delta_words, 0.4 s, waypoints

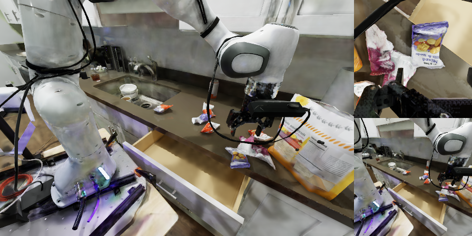R 251 355 401, 0 100 0, -100 0 0, 88. Camera 481, 0 57 82, 100 0 0

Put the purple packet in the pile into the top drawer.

R right 1 down 111 away 1 cw 1 open 1
